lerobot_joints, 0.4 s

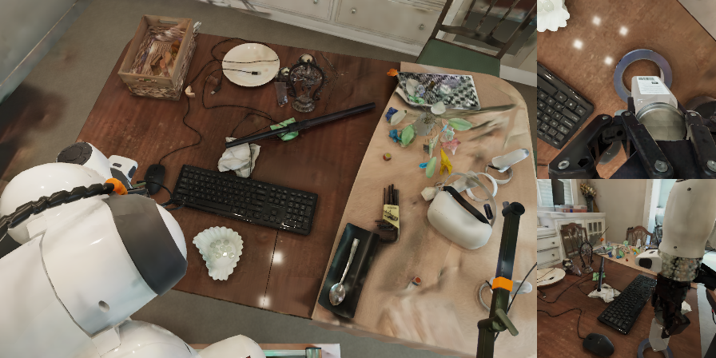R joints 29 9 3 -143 -3 154 7, 400 251 134, 0 0 -100, -46 89 0, 44. Camera 52 -120 1071, 45 0 -89, 1 -100 0
{"j1.pos": 28.5, "j2.pos": 9.2, "j3.pos": 3.4, "j4.pos": -143.2, "j5.pos": -2.7, "j6.pos": 153.6, "j7.pos": 6.6, "grip.pos": 50}

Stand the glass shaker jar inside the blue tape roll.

{"j1.pos": 28.6, "j2.pos": 14.4, "j3.pos": 3.0, "j4.pos": -142.0, "j5.pos": -3.6, "j6.pos": 157.5, "j7.pos": 7.2, "grip.pos": 5}
